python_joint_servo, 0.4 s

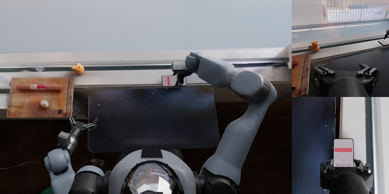R joints -140 -65 66 75 59 -11 -38, 518 -153 34, -2 21 -98, 100 5 -1, 71. L joints 110 -80 -74 -135 -14 35 45, 296 328 170, 77 -23 -59, -28 -96 1, 103. Camera 150 8 1225, 22 1 -98, 0 -100 -1
right.servo_j([-2.451, -1.129, 1.152, 1.305, 1.027, -0.199, -0.666])
right.gripper.move(0.071)
left.servo_j([1.913, -1.390, -1.289, -2.365, -0.244, 0.602, 0.792])
left.gripper.move(0.103)

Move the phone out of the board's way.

right.servo_j([-2.548, -1.182, 1.193, 1.121, 1.008, -0.157, -0.726])
right.gripper.move(0.054)
